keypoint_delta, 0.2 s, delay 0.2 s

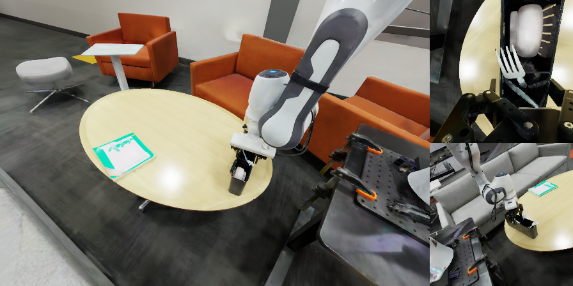R 152 490 411, 0 100 1, -92 0 38, 76. Camera 585, 3 70 71, 100 -5 0

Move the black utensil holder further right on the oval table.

R500500500452500519550500478
